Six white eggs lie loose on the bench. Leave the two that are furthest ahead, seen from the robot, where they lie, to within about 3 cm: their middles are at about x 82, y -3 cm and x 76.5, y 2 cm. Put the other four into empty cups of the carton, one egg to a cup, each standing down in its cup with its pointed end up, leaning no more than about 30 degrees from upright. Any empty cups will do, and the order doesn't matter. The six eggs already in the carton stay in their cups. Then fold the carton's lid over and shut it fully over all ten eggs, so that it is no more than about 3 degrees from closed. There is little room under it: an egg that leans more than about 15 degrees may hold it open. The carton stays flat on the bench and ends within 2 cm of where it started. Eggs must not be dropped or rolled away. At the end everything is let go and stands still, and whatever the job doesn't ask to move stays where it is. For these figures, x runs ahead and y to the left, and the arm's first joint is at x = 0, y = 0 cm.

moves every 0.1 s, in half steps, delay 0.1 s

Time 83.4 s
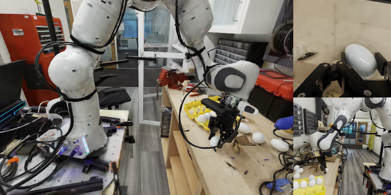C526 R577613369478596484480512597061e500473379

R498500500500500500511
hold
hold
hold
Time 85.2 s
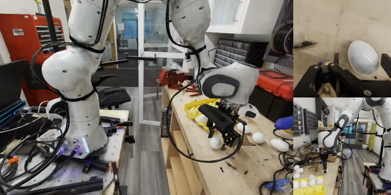C526 R579614368497600504463495593072e496468370

R488480501529466468500
R490482501527466466500
R490484501525466466500
R492488499523468464500
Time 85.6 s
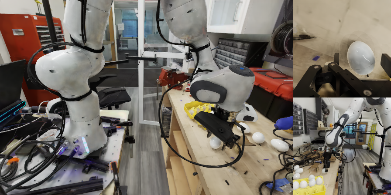C526 R578613369511597520448488585072e492466362

R494490499521468462500
R498496500521468462500
R500502500522468460500
R506508501520470460500
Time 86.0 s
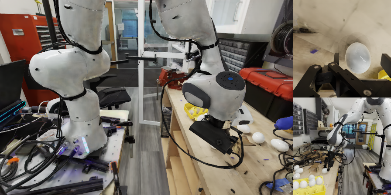C526 R577611368524591534435489575072e489466350

R510510503520472460500
R514510505517476465500
R515508507515480469500
R517504510510488477500
